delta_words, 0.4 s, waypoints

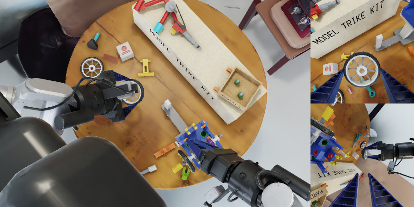R 95 1041 67, -65 60 46, -71 -70 -8, 23. L -74 1155 219, 62 73 28, 25 16 -96, 79. Camera 1312, 0 99 16, 100 0 0

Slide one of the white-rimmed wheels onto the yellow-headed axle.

R left 5 down 2 away 2 tipleft 1 open 1 L right 38 up 27 near 34 tipaway 6 cw 15 tipright 3 close 40
